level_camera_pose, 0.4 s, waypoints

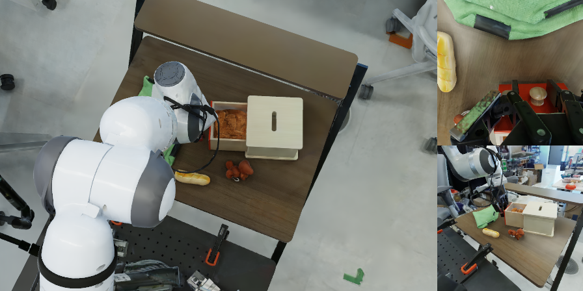R -43 1358 491, 17 99 -1, 6 0 100, 45. Camera 1412, 0 95 31, 100 0 0
R489839373517599499506500600045

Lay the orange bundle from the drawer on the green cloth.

R490823374517599499505500600044
